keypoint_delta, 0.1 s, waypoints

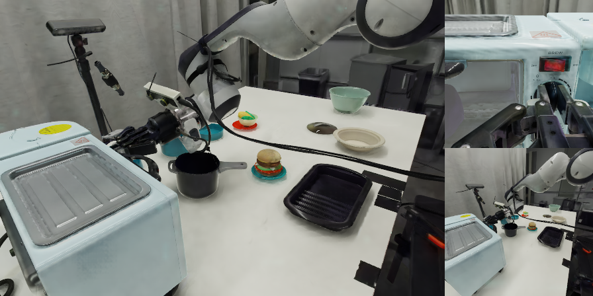R -256 282 530, -75 14 -65, -66 -1 75, 15. Camera 435, -1 46 89, 100 3 0

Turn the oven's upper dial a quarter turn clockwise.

R498500503490511513511512490
